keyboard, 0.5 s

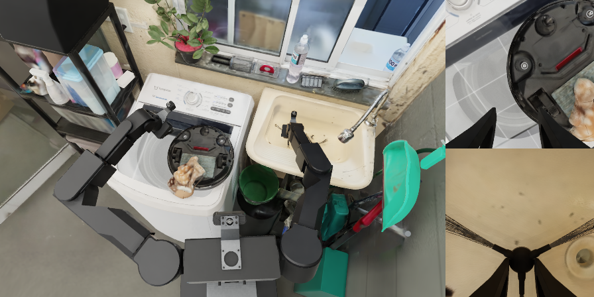R 346 1259 770, 5 92 38, 99 1 -15, 24. L -235 933 604, 30 88 36, 68 7 -73, 40. Camera 1117, -1 88 48, 100 1 0

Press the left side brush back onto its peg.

R> a2 r71 s1 x24
